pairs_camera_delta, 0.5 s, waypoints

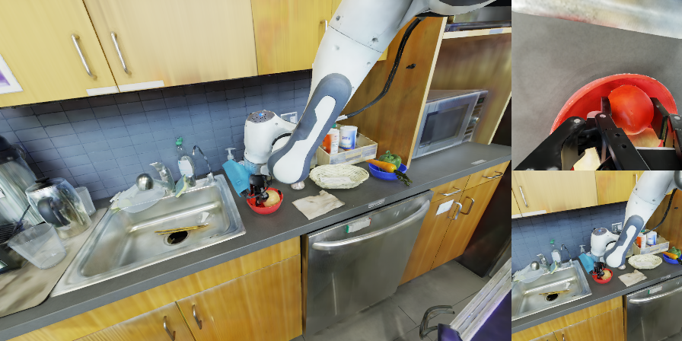R 0 107 715, -3 73 69, -43 -63 65, 41. Camera 451, -12 -90 -43

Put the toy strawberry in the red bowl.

position x=-2 y=+2 z=+1 rotation rx=+0.1 ry=-0.1 rz=+0.2 grip=-34
